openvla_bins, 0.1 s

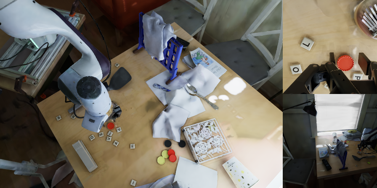R -147 124 830, 0 42 91, 90 -39 19, 47. Camera 820, 0 -45 -89

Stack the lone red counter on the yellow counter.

128 128 127 128 128 128 137
